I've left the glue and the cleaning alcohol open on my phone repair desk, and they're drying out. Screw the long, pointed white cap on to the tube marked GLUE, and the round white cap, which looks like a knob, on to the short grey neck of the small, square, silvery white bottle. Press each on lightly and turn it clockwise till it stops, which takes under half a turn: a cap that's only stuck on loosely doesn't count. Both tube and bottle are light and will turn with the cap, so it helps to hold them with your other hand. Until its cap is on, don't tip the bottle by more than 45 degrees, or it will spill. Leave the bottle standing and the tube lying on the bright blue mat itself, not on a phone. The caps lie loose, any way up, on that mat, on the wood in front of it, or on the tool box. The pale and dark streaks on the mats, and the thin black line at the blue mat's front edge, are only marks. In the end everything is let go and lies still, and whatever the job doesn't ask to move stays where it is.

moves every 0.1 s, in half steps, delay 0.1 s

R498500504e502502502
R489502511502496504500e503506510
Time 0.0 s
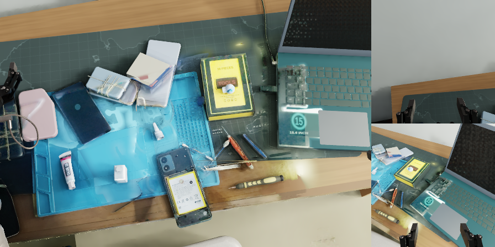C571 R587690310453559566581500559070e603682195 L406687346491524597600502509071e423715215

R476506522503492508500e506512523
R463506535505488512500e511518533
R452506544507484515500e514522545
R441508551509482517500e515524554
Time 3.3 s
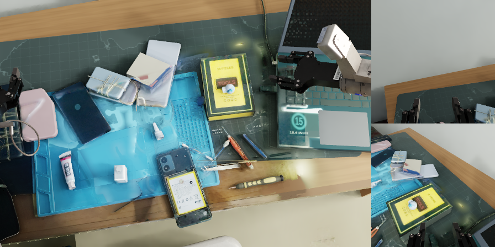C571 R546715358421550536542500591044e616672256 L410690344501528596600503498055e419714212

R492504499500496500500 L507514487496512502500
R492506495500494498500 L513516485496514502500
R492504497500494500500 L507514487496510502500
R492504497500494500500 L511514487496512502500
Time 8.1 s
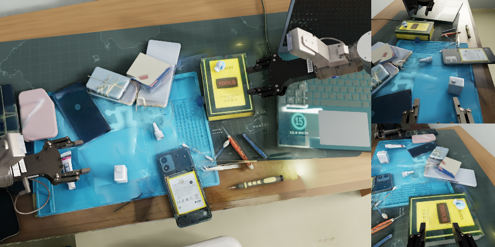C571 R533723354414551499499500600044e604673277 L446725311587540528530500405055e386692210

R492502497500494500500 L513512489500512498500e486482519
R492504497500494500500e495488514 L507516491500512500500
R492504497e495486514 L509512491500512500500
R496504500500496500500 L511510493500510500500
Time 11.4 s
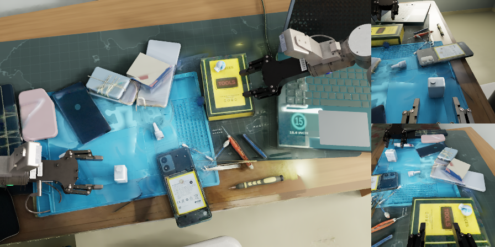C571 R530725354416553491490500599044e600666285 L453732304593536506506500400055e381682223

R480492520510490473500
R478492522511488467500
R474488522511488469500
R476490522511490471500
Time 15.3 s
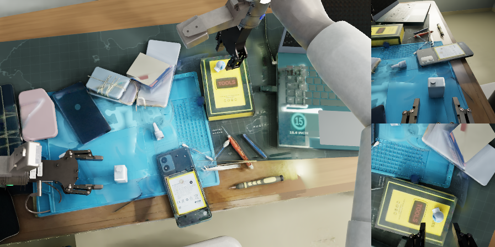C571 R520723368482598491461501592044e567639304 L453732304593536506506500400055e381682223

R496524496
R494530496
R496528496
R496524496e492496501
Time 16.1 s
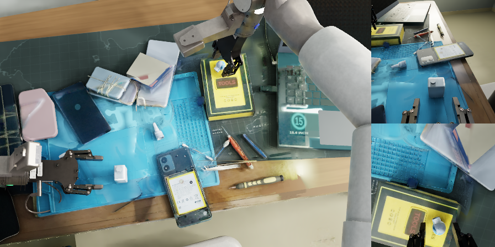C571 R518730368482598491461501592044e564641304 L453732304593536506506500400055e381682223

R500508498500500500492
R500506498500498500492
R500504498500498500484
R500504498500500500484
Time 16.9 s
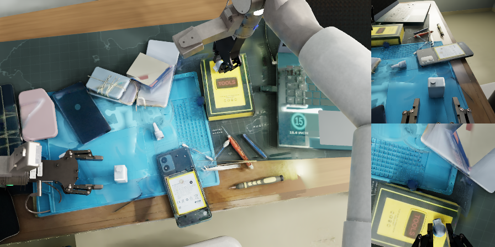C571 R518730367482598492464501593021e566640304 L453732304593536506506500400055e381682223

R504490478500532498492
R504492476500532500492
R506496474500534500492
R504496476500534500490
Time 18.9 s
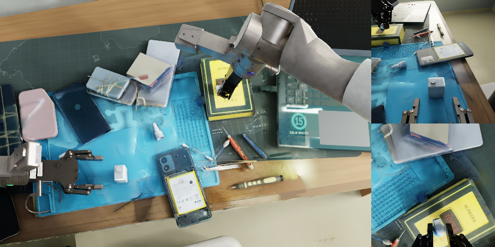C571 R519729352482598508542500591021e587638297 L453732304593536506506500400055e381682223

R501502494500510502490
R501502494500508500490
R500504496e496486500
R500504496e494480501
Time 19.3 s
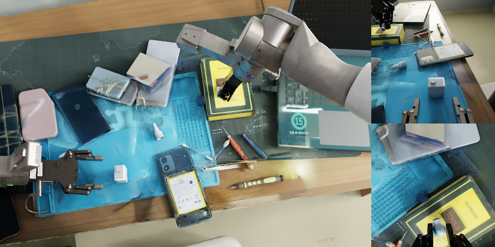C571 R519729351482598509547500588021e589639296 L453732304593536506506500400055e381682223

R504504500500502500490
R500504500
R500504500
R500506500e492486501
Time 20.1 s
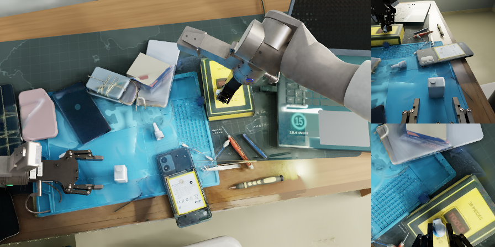C571 R519731350481598509548501588021e587635296 L453732304593536506506500400055e381682223

hold
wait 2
R502500502500500498522
R500500500500500498522
R498500500500500500516
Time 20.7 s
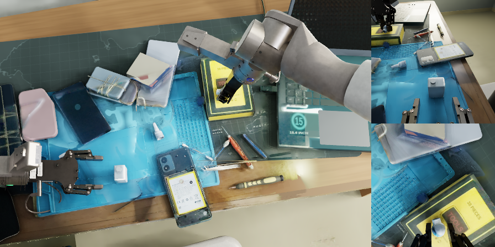C571 R520731351482598509548500588039e587635296 L453732304593536506506500400055e381682223

hold
hold
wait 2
R498498500503496510500 L506502501
R498496500506494521500 L512504501
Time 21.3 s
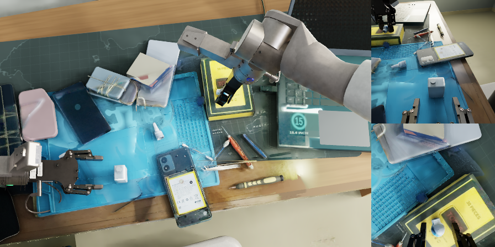C571 R519731351481598510547501588042e588635296 L453732304593536506506500400055e381682223

R506498499508494529500 L518508500
R506500499509492531500 L520510498
R510504497504496518500 L514508495e497490508
R508504495503498516500 L514508495e495486510
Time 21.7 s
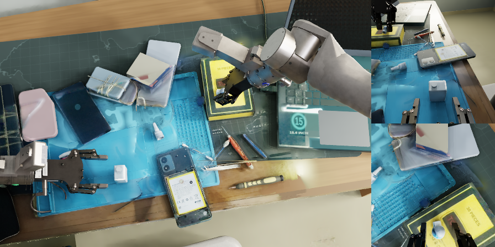C571 R519730351461591514542504591042e597638290 L456733305593536506507500400055e382682224

R502500498506494523500 L512506497
R508504499506496523500 L514504497
R508506497506496519500 L514504499
R506506495507496517500 L514506499
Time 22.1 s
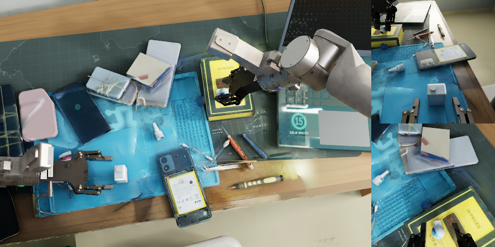C571 R518729351446582517536505593042e603640286 L458733305593536506507501400055e381681225

R506506497505498516500 L514506497
R508506497503498514500 L512508497e497492508
R508506499501498508500 L508506497e495488508
R506506501503498508500 L506504499
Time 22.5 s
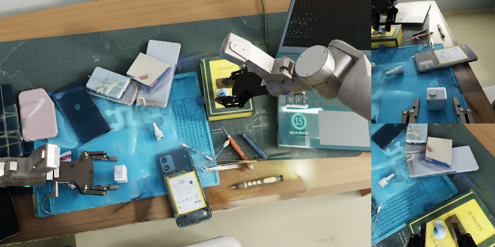C571 R518729351437576518534506594042e606643283 L461734304593536506506500400055e382681226

R504504500505498512500 L506504501
R508506499505498512500 L508504499
R508506499503498512500 L508502499
R506506499503498512500 L508504499
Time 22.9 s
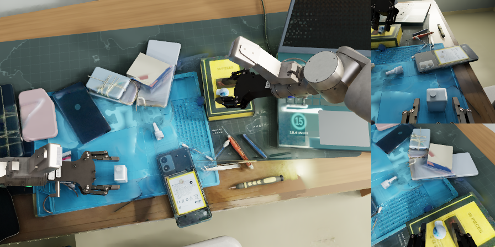C571 R518729351430569519531505595042e607644282 L461735305593536506507500400055e381680226

R508506501501500506500 L506504499
R506504501503500508500 L506504499
R502500500507498517500 L508504499e497490506
R506504499506498519500 L508506497e497490508
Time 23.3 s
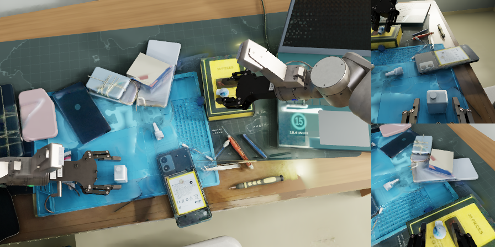C571 R518729351424562519529505596042e608646281 L462735305593536506507500400055e382680227

R508506501505498514500 L506504497
R506506501508498519500 L504502500
R504504500512496525500 L506502501
R506512497506496519500 L506502501
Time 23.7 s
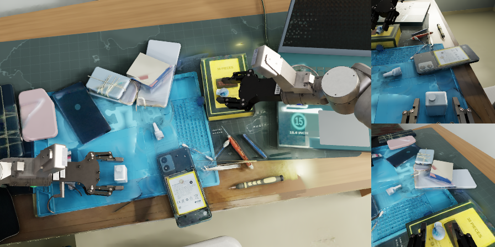C571 R518728351415549521525502597042e608650281 L463736305593536506506500400055e381679228

R504512498505498516500 L506502499
R500504500508498521500 L506504499
R504508498505498512500 L504504498
R504510496 L504504498
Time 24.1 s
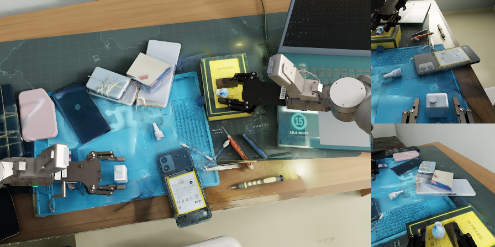C571 R519729351409535521523500597042e606654282 L464736305593536506506501400055e382679228

L502502498
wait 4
R498502502 L502502498
R496502502
R496502502 L502502500
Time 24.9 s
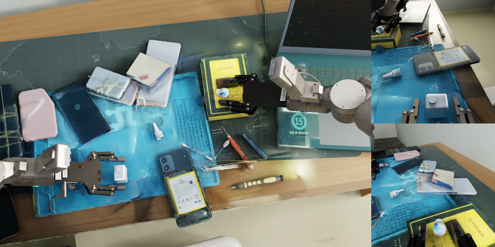C571 R518730350409535521523500597042e606655282 L464736305593536506506500400055e382679228

R496500502
R498500502500502500492 L500502500500498500492
R500502502500502500492 L500502500500498500492
R500492500500502500484 L500500498500500500484
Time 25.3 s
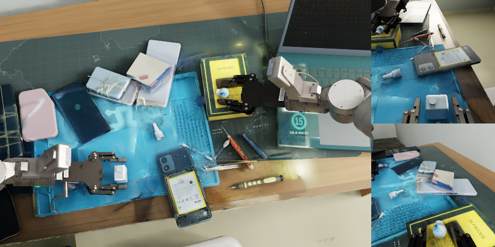C571 R518730351409534522523500597035e606655282 L465736305593536507507500400048e382680228

R502484500500500500484 L498500500500500500484
R502486502500500500484 L498500500500500500484
R498488500500502500486 L500500502500500500484
R494488496500502500487 L500500502500500500484e496490506
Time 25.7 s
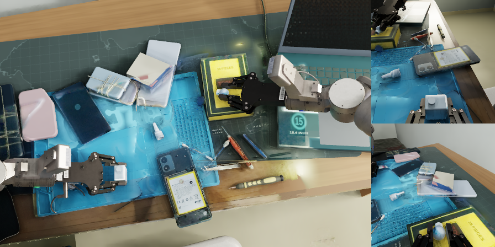C571 R517728350409534522523501597021e607654281 L465736304593536506507500400033e382679228

R494486496500500500492 L498500500500500500492e496488506
R494486496500500500492 L498500500500500500492
R498490498500500500492 L500500500500498500492
R498494498
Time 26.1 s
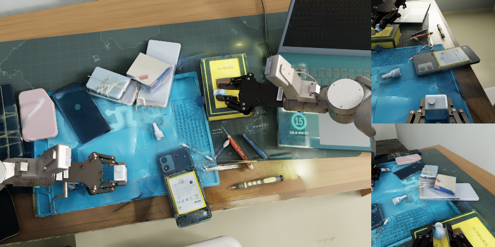C571 R516725349408534521523501597021e608653281 L465736305593536507507500400033e381678229

R496494498
R494494496
R494494497
R496496498
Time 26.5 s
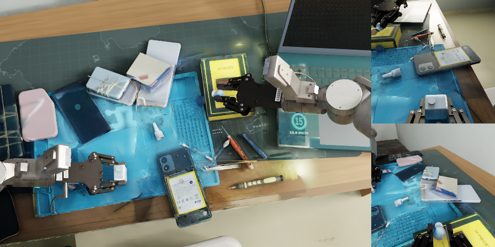C571 R514725348408534521523501597021e608653280 L465736305593536507507500400033e381678228

R498496498
R498496498
R498496498
hold
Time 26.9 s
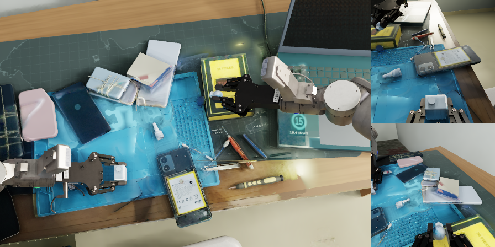C571 R513724347408534521523501597021e608652280 L465736305593536507507500400033e381678228

R500498500
R498498500 Le499492508
R498496498 Le499490508
R498496498
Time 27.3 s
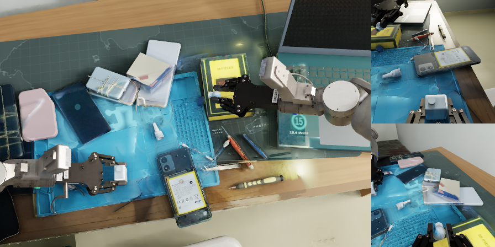C571 R512723347408534521523501597021e608652280 L465736304593536507507500400033e381677229

R498498498
R498498498
R498498498
R498498498
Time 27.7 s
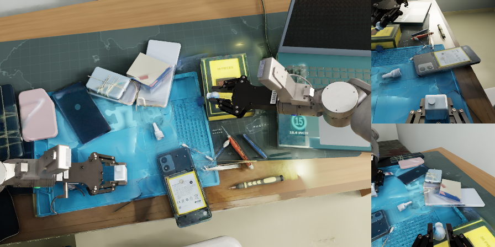C571 R512723346408534521523501597021e609652280 L465736304593536507507500400033e381677229

hold
hold
R504500502
R504500502
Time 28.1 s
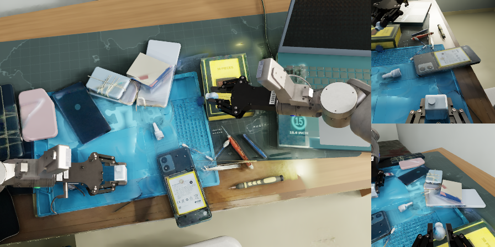C571 R511722346408534521523501597021e609652279 L465736304593536507507500400033e381677229

hold
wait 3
R496500496510496495490
R491500493519492490490
R485496491525488486490
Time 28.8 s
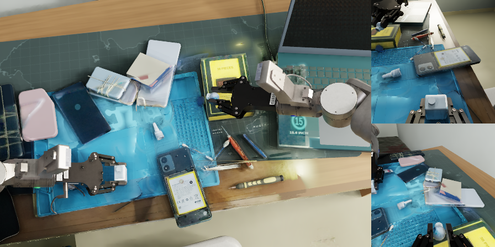C571 R511723346409536522521495598021e609651279 L465736304593536507507500400033e381677229

R483496488529486484490
R483494488529484484490
R483496488529484484490
R483496488529484484490
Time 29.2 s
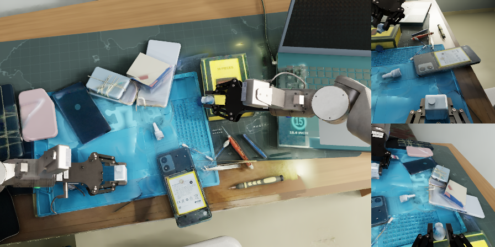C571 R508723343412543521507469595021e609649279 L465736304593536507507500400033e381677229

R483496487527482484490
R483496488527482484490
R481496488529480484490
R479496486529480484490
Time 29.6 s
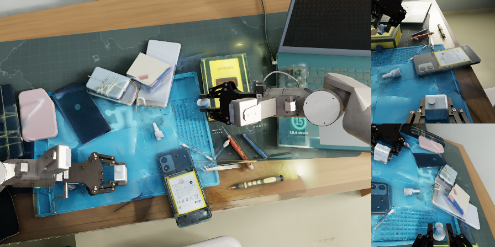C571 R506723341415549519492452588021e609648280 L465736304593536507507500400033e381677229

R479496488527480484490
R479496486527478484490
R479496486527478484490e496500504
R481496486525478484490e496502504
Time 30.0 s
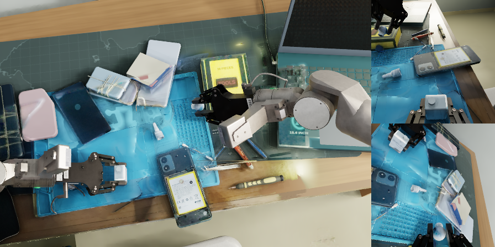C571 R502723339419557518470436571021e608646281 L465736304593536507507500400033e381677229

R479496486525478486490
R479498486525476484490
R479494486525476484490
R479496486525476486490
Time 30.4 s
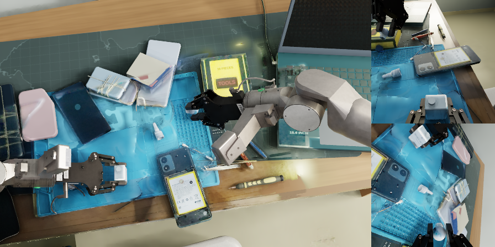C571 R499723336424563516452429551021e607645282 L465736304593536507507500400033e381677229

R479498486525474486490
R481498486525474486490
R481496484523474486490
R481498482523472484490
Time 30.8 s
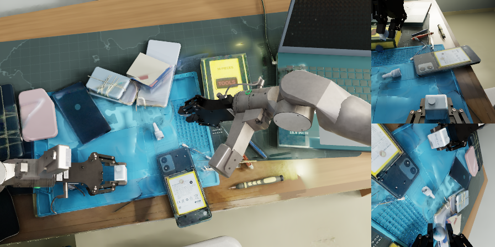C571 R496723334427567515439427530021e605643284 L465736304593536507507500400033e381677229

R481498484521472486490
R485498489513484491490
R489500491511486491490
R489502489515480489490
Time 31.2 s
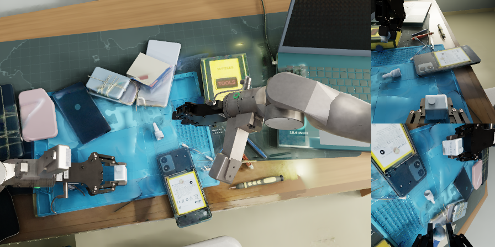C571 R494722332432572514429430509021e602641287 L465736304593536507507500400033e381677229

R487500491515480491490
R489500491513482493490
R489500489511484493490e491502507
R489500489511484493490
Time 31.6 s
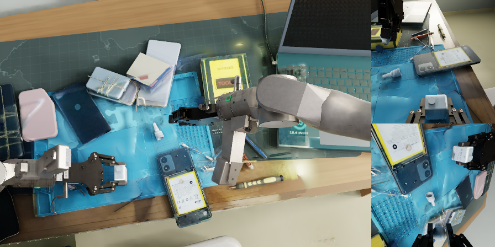C571 R492723331434574513425434494021e600640288 L465736304593536507507500400033e381677229

R489500491509486493490
R491500491507488493490
R491498493508488495490
R491498493508488495490
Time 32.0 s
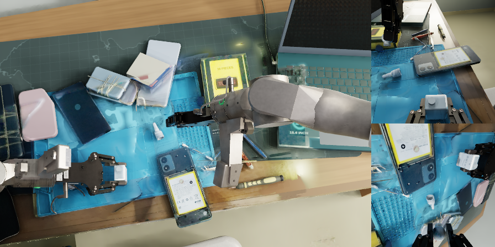C571 R491723330437577512423439483021e598640290 L465736304593536507507500400033e381677229

R491498493506488495490
R493498493506488495490
R494500496506490497490
R494500496506490497490
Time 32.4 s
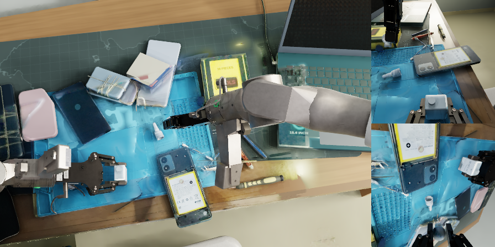C571 R489722329438578511423443473021e597639291 L465736304593536507507500400033e381677229

R493500493506490495490
R493500493506490495490
R493500493506488495490
R493502493504488494490
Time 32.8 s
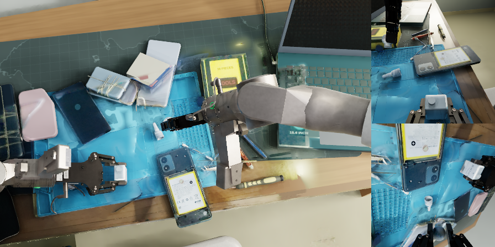C571 R488722328440580511423447465021e595638292 L465736304593536507507500400033e381677229

R492500495504490496490
R496500498504494498490e498504502
hold
hold
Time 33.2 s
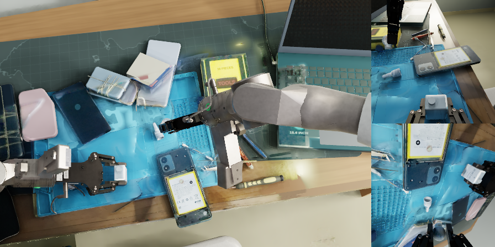C571 R487722328441580510424449460021e594638292 L465736304593536507507500400033e381677229

hold
hold
R493500493509486493490
R487500489517472487490
R481496488519468488490
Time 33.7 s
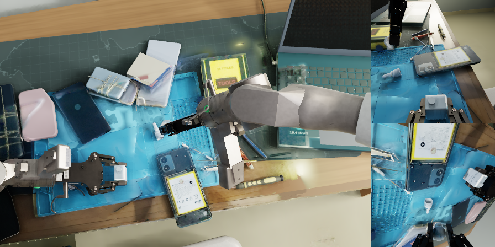C571 R487723326444582509426456449021e592637294 L465736304593536507507500400033e381677229

R481496488517468489490
R481498488517468489490
R481498488517468487490
R481498488515466487490
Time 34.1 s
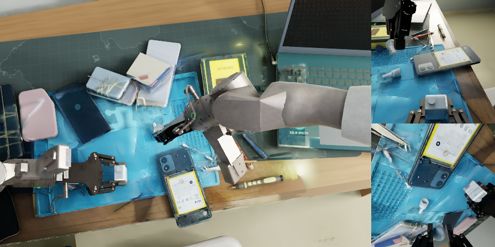C571 R483723324450586508437469428021e587634296 L465736304593536507507500400033e381677229

R481498488515466489490
R483498490515466489490e471496512
R483498488515466487490
R479498486515466489490
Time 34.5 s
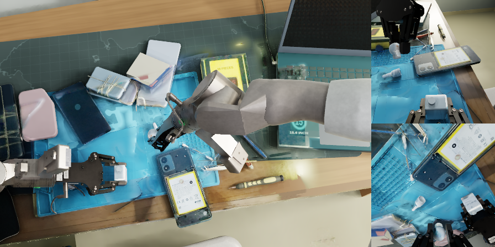C571 R480722322456590506455483412021e580632299 L465736304593536507507500400033e381677229

R479498484513464489490
R483496488513466489490
R483498490513466489490
R485500489511464489490
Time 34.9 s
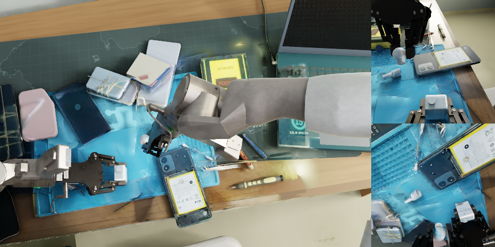C571 R477722319461592504476494403021e574630301 L465736304593536507507500400033e381677229

R485500489511464489490
R485500489511464491490
R483498488511464491490
R485498491509464489490
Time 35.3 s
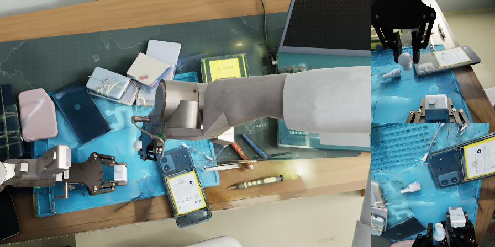C571 R474722316468595501505503400021e565625301 L465736304593536507507500400033e381677229

R483498490509464491490
R483500490509464491490
R485500489509464491490
R485498491509464491490
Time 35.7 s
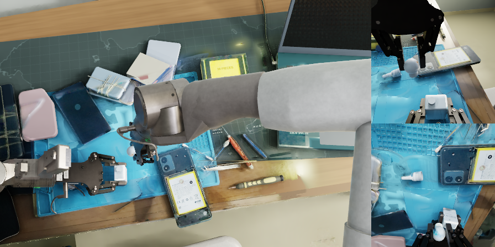C571 R471722314473596499529507404021e557620301 L465736304593536507507500400033e381677229

R487498493507466491490
R490500495504478494490
R492500495503480494490
R493500493503476494490
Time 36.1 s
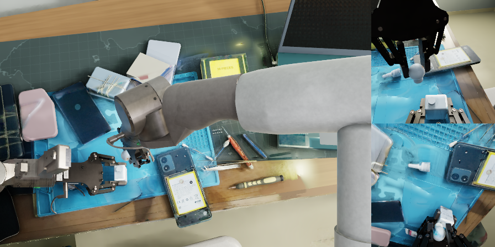C571 R468722312478598497548508413021e550617300 L465736304593536507507500400033e381677229

R488498495504476494490e480504500
R494500497502486496490e494510503
R491500493500488498490
R491502493500484498490
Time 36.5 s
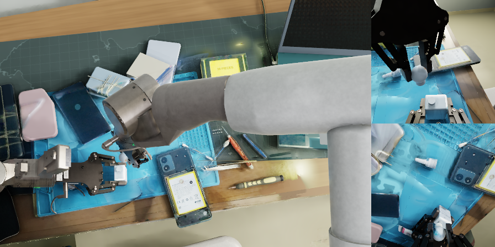C571 R467722311482598496561508421021e546617299 L465736304593536507507500400033e381677229

R491500493502482496490
R494500496502484496490
R496500496500488498490
R496500498500490496490
